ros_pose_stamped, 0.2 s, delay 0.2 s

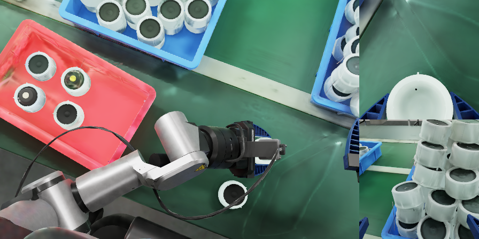R 431 -311 237, 92 28 -29, 28 -96 -5, 102. L 339 -143 41, 28 -66 -69, -93 -37 -3, 62. Camera 183 12 1047, 15 6 -99, 36 -93 0
right_pose: {position: {x: 0.4305, y: -0.3108, z: 0.2366}, orientation: {x: -0.798, y: -0.098, z: -0.586, w: 0.102}}
right_gripper: {position: 0.1022}
left_pose: {position: {x: 0.3389, y: -0.1433, z: 0.0406}, orientation: {x: 0.757, y: -0.523, z: 0.331, w: 0.209}}
left_gripper: {position: 0.0623}

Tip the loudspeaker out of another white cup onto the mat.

left_pose: {position: {x: 0.3379, y: -0.1438, z: 0.0333}, orientation: {x: 0.767, y: -0.509, z: 0.326, w: 0.215}}
left_gripper: {position: 0.0749}
